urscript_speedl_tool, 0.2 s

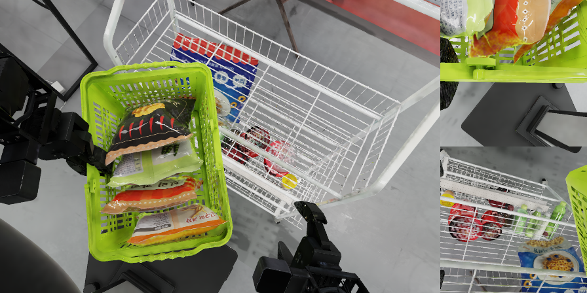R 148 662 22, -15 81 57, 27 -52 81, 97. L -233 573 111, 23 94 -24, -97 21 -10, 7. Camera 749, 0 96 28, 100 0 0

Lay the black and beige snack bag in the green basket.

speedl(in_tool([-0.040, 0.001, -0.029, -0.01, -0.01, 0.00]), a=5) # right
rq_move(0) # right
speedl(in_tool([-0.052, -0.124, -0.059, 0.19, -0.04, -0.60]), a=5) # left
rq_move(255) # left
